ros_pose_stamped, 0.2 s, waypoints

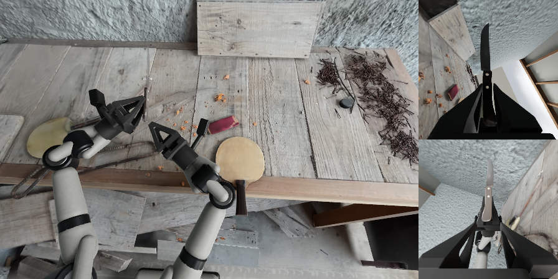R 620 -41 155, 62 74 24, 35 1 -94, 48. L 689 3 180, 63 -74 23, -35 0 94, 20. Base. Camera 334 -206 624, 48 4 -88, 5 -100 -2
right_pose: {position: {x: 0.6199, y: -0.0410, z: 0.1546}, orientation: {x: -0.603, y: 0.132, z: -0.365, w: 0.697}}
right_gripper: {position: 0.0475}
left_pose: {position: {x: 0.6889, y: 0.0035, z: 0.1804}, orientation: {x: 0.603, y: 0.136, z: 0.369, w: 0.694}}
left_gripper: {position: 0.0204}
base: {forward: 0.0000, left: 0.0000, turn_left: 0.000}

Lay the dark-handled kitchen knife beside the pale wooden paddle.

right_pose: {position: {x: 0.6266, y: -0.0323, z: 0.1497}, orientation: {x: -0.604, y: 0.138, z: -0.360, w: 0.697}}
right_gripper: {position: 0.0482}
left_pose: {position: {x: 0.6890, y: 0.0036, z: 0.1800}, orientation: {x: 0.603, y: 0.136, z: 0.369, w: 0.694}}
left_gripper: {position: 0.0042}
